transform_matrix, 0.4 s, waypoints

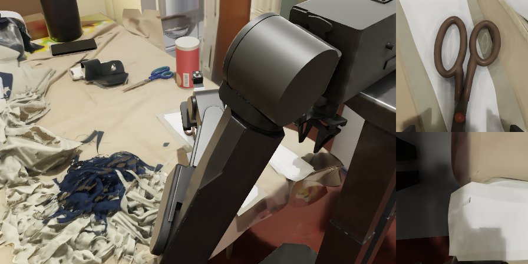R 95 -86 110, 2 25 -97, 100 -6 0, 44. L 348 59 99, 55 -30 -78, -48 -88 0, 54. Camera -284 582 735, 60 -49 -63, -64 -77 0
right matrix: 0.059 0.998 0.019 0.095 0.965 -0.062 0.254 -0.086 0.255 0.003 -0.967 0.110; gripper: 0.044
left matrix: 0.687 -0.479 0.546 0.348 -0.375 -0.878 -0.298 0.059 0.622 0.000 -0.783 0.099; gripper: 0.054

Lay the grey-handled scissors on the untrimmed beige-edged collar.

right matrix: 0.050 0.999 0.011 0.094 0.965 -0.052 0.257 -0.086 0.257 -0.003 -0.966 0.110; gripper: 0.045
left matrix: 0.686 -0.490 0.537 0.346 -0.385 -0.872 -0.303 0.060 0.617 0.001 -0.787 0.098; gripper: 0.055
